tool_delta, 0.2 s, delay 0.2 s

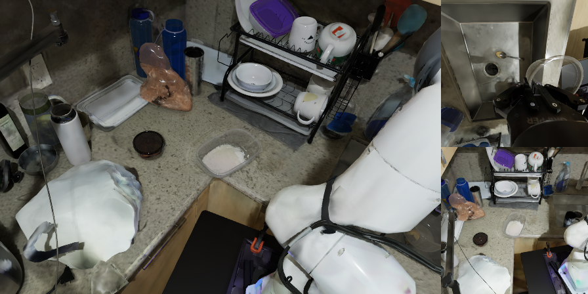R 697 738 442, -7 99 -8, -58 -11 -81, 10. Camera 855, 7 76 65, 100 -9 0

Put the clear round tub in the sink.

R575453510496505471491
